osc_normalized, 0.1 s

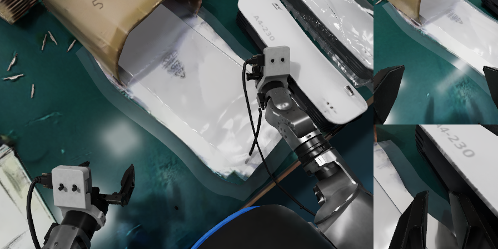R 318 -353 50, 79 -49 -36, -52 -85 1, 21. L 286 63 159, 55 -67 -49, -68 -70 20, 80. Camera 112 25 710, 26 -20 -94, -61 -79 0

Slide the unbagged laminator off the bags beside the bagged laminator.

[0.001, -0.054, -0.020, 0.006, 0.003, 0.002, 0.51, 0.000, 0.000, 0.000, 0.000, 0.000, 0.000, -1.00]
